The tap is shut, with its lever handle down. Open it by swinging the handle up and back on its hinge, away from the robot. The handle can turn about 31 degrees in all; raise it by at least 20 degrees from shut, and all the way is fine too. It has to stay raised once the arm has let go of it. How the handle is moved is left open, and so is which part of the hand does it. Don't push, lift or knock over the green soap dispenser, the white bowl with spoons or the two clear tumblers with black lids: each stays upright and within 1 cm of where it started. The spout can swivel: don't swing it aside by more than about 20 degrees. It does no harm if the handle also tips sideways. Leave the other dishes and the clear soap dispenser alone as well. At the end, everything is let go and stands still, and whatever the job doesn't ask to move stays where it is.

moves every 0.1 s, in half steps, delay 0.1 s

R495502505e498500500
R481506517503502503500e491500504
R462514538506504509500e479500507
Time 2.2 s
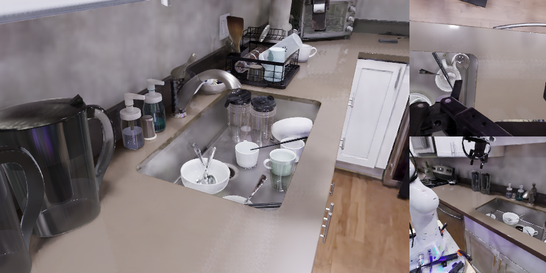C528 R549527399504597477465480409088e654463363

R435524565510508516500e466500514
R415534592515510519500e451500520
R398542615518512523500e439502527
R386546636521512526500e428504535
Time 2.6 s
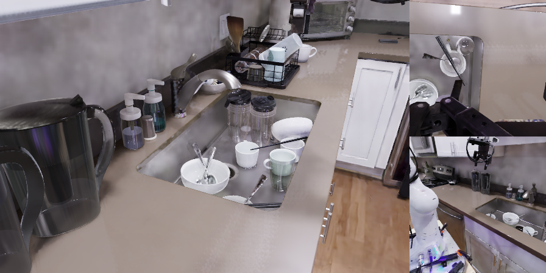C528 R539531409493598482461481410088e650463366

R378548654525512529500e420508544
R376548671528514530500e417512550
R381548684530514532500e415516559
R387546693533514533500e415522565
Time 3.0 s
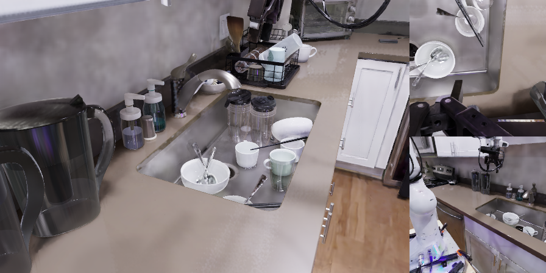C528 R522539432476597496456486411088e640464372

R397544697533514533500e418526571
R410542700535514533500e423532576
R424538699535514533500e428536579
R436534692534514531500e437540581
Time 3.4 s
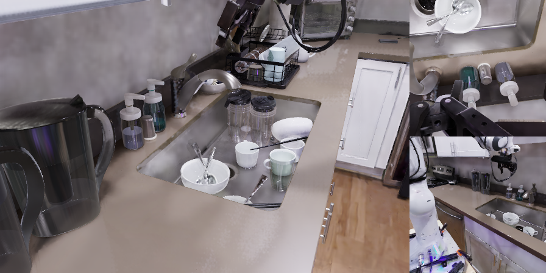C528 R509546461460590515449491414088e630467381

R450530678532514530500e445542579
R461526663531512528500e452542577
R471520647528510524500e459542571
R481516628527508520500e468538563
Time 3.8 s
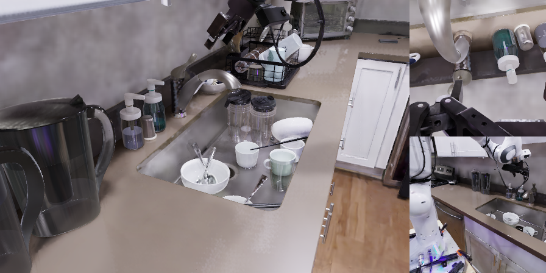C528 R505551485449580531443496418088e623472391

R486510606523508517500e476534555
R489504583520506514500e481528543
R491498556515502511500e487520532
R489494533510500506500e492514520
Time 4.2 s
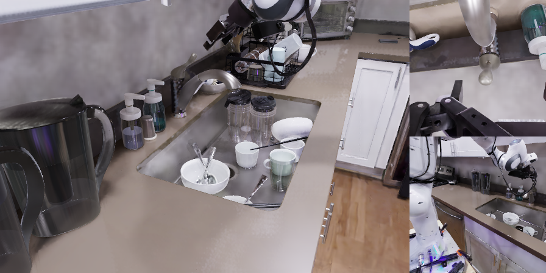C528 R505554499446573541439499421088e620476397

R490492517507498504500
R490490511
R492490508
R494494510
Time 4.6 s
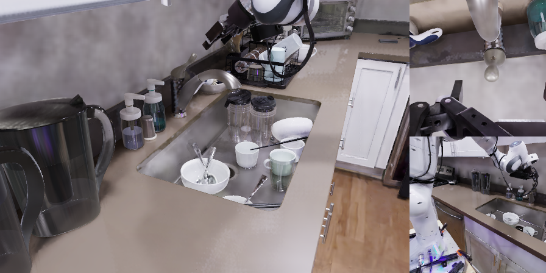C528 R504554500445572542439499421088e619477398

R496494509
R496496509
R497498507
R497500505
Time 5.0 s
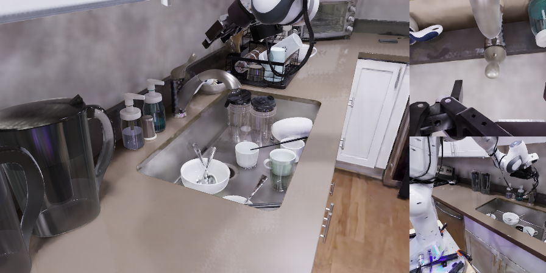C528 R504553501444571543439500421088e619477399

hold
hold
hold
hold
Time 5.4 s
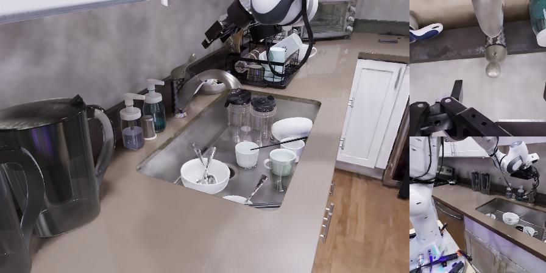C528 R503553501444571543440500420088e619478399

hold
R497512503498500499460
R494524508498500499460
R491542514498500499460
R486554520498500499460
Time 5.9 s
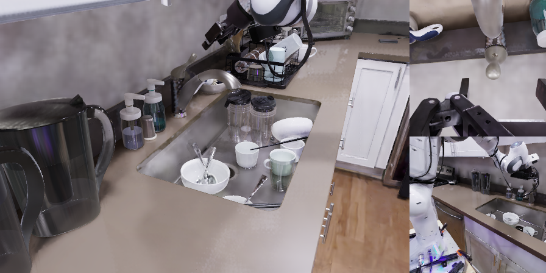C528 R503555501444571542440500420065e618479401

R483560523500500500460
R479562525500500500460
R473558525500500500466
R465552527500500500475
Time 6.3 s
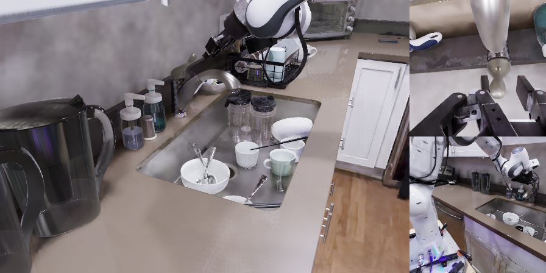C528 R501564504445572542440500420026e615483405

R457538529500500502485
R449528528500500502495
R443512530
R442500532
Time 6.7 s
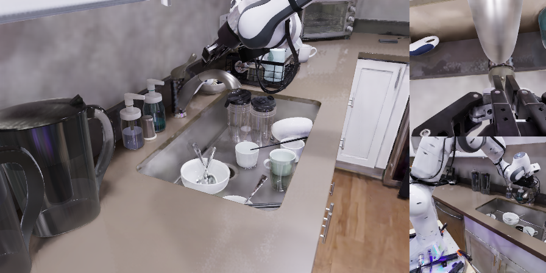C528 R495569508444571542440500420011e611489409

R444488532
R451484528
R460484524
R464478523
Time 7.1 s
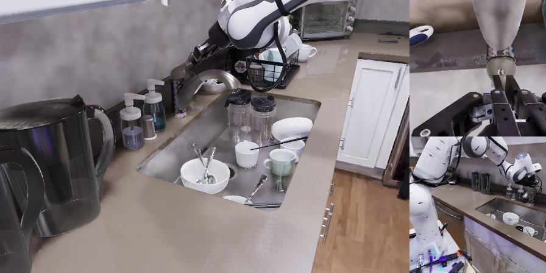C528 R489568511443571542441500419011e607494411

R466480522
R468484520
R470486520
R475488516
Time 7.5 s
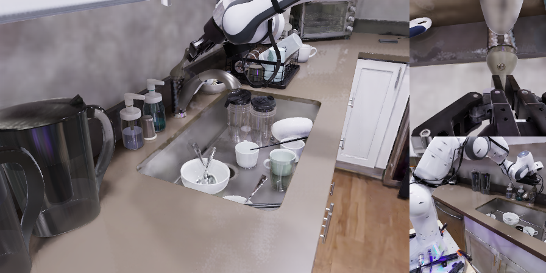C528 R486566513443571541441500419011e605496412

R477490514
R477490514498506499500
R478490513498506499500
R482492510498506499500
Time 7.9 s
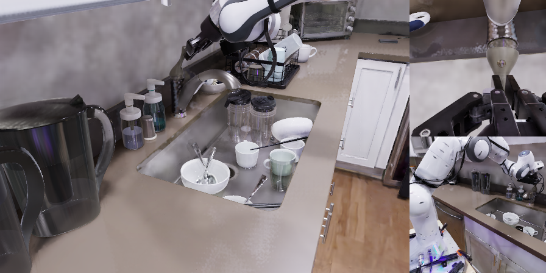C528 R484565515443571542441500419011e604498412

R488494509
R491496506
R493496504
R495496503
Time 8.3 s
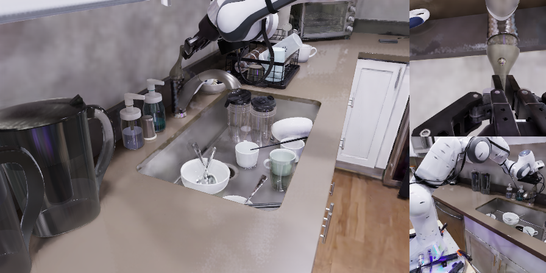C528 R483565515443571542441500419011e603499412

R495496503
R497498503
R497498503
hold
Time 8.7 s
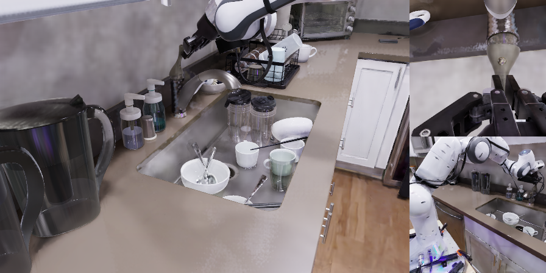C528 R482565516445572542439500421011e602500412

hold
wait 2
R516492488
R528482479
R549470464500500500540
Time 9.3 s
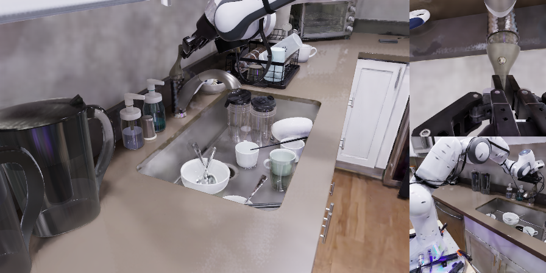C528 R482564516445572542439500421011e603499412

R565460452500500500540
R566466449500500500540
R569472443498498499540
R566482439498498499540
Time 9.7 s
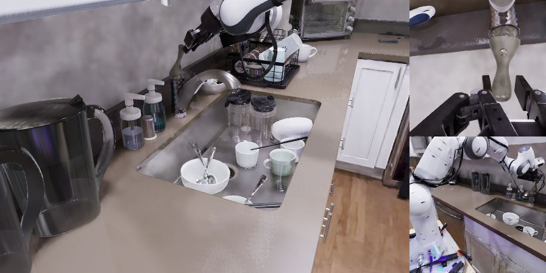C528 R487558514445571544439501421041e606494409

R562488440498498499540
R556492442498498499537
R547494446498496500528
R542496451498496500518
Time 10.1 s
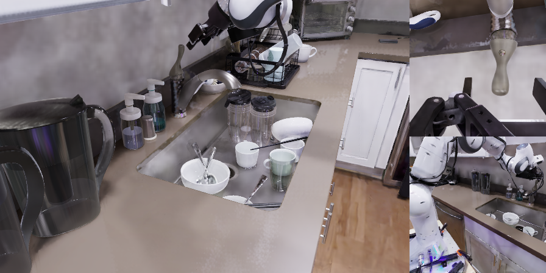C528 R492555511445571544438501421078e609488406

R540498453498496500510
R539498456
R537498456
R535496457
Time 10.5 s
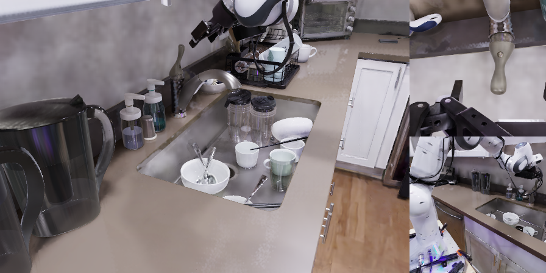C528 R494554509445571544438501421088e612485405

R532498460
R528500463
R525504465
R521506468
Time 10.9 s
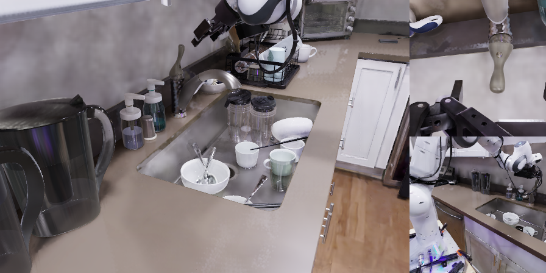C528 R496553507445572544438501421088e613483404

R520506471
R520506471
R520510473
R519518475
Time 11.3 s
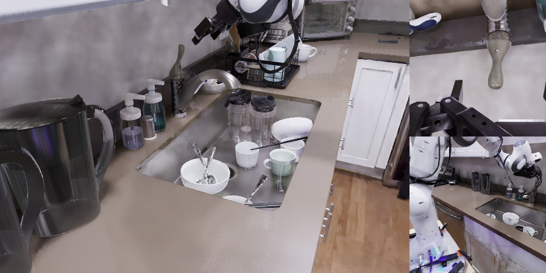C528 R496551506443570544439500421088e614482403

R516524480
R509524488
R503518495
R499510502
